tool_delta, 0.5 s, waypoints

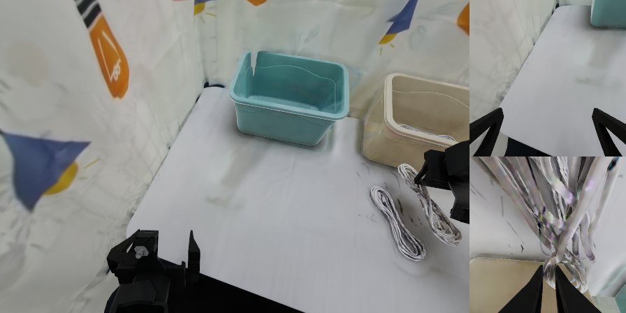R 444 455 198, 5 99 15, -97 1 24, 13. L -139 437 71, -7 53 85, 99 12 1, 99. Base. Camera 557, 0 86 50, 100 0 0

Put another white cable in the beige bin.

R485496385512493565487 L500500500500500500500 B500500500
